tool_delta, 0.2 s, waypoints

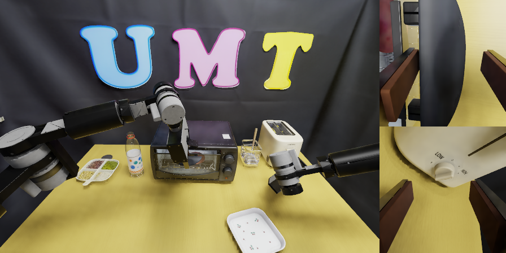R 415 515 617, 43 41 80, 67 -75 3, 42. L -11 409 536, 19 95 26, -3 27 -96, 45. Base. Camera 582, 0 45 89, 100 0 0

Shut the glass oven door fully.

R499497507497498505498 L501491499497502499501
